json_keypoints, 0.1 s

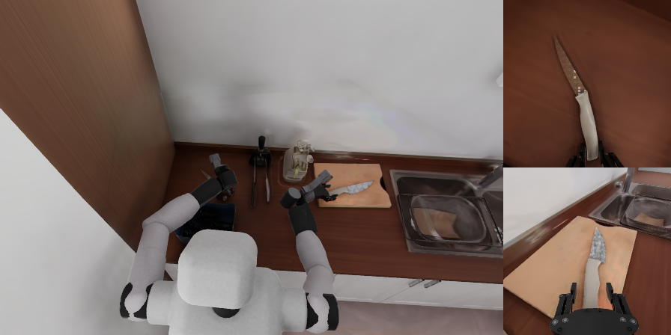R 574 -409 67, 42 -79 -43, -88 -47 0, 49. L 542 86 13, 18 8 -98, 42 -91 0, 21. Camera -134 -42 1257, 56 0 -83, 5 -100 3
{"right": {"points": [523.3, -313.7, 118.9, 604.5, -392.7, 66.6, 543.9, -425.2, 66.8]}, "left": {"points": [520.7, 76.5, 130.2, 550.9, 67.5, 12.7, 533.6, 104.7, 12.5]}}

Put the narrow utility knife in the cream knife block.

{"right": {"points": [523.3, -313.9, 119.1, 605.1, -392.6, 66.7, 543.6, -425.7, 66.9]}, "left": {"points": [518.8, 78.0, 138.3, 544.6, 77.6, 20.7, 536.8, 96.0, 20.6]}}
